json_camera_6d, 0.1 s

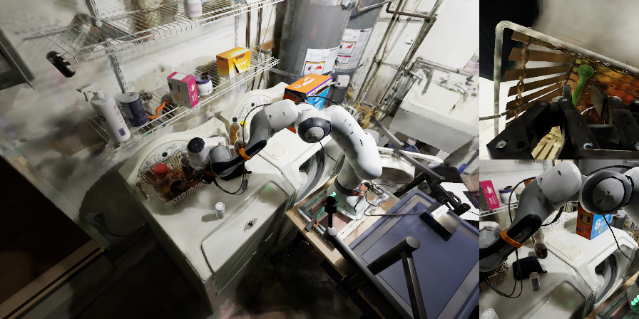R -200 82 1203, -8 41 91, -53 75 -38, 26. Camera 988, 2 -67 -74
{"arm": {"position": [-0.200, 0.082, 1.203], "rotation": [0.842, 0.516, -0.159, -0.534, 0.755, -0.382], "gripper": 0.026}}

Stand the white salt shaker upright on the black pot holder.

{"arm": {"position": [-0.200, 0.076, 1.197], "rotation": [0.842, 0.517, -0.156, -0.534, 0.754, -0.383], "gripper": 0.025}}
